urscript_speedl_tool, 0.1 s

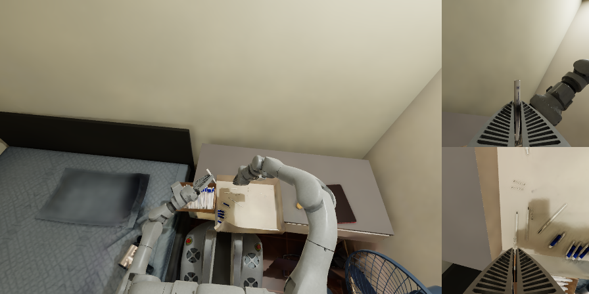R 99 1164 661, -32 92 24, -6 23 -97, 3. L -40 1053 631, 78 -20 59, 44 -49 -75, 9. Camera 1295, 1 78 62, 100 -1 0

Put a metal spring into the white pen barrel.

speedl(in_tool([-0.192, -0.004, -0.128, 0.08, -0.56, 0.50]), a=5) # right
rq_move(255) # right
speedl(in_tool([0.000, 0.000, 0.000, 0.00, 0.00, 0.00]), a=5) # left
rq_move(249) # left
